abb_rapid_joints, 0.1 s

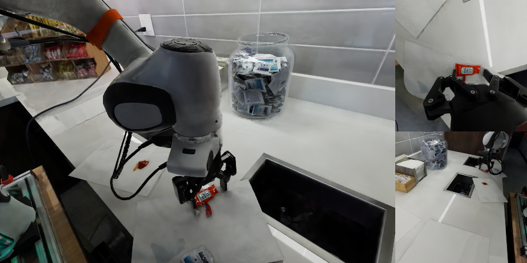R joints -28 19 -13 -130 8 149 57, 402 -364 5, 1 -1 -100, 96 -27 1, 82. Camera 219 -575 408, 52 62 -59, 71 -70 -11
MoveAbsJ [-28.3,19.1,-13.2,-129.6,8.3,148.9,57.4], vmax, fine, tool0;
g_MoveTo 81.8;

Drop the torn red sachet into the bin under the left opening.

MoveAbsJ [-27.8,18.2,-13.6,-130.3,7.5,148.2,57.9], vmax, fine, tool0;
